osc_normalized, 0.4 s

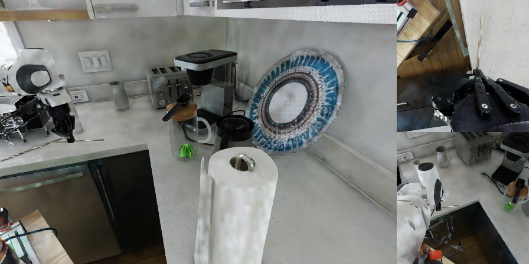R 341 286 75, 0 -3 -100, 72 69 -2, 4. Camera 145 -569 514, 65 56 -51, 64 -76 -2

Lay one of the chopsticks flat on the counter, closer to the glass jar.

[0.029, -0.272, 0.113, 0.001, -0.003, 0.165, 1.00]
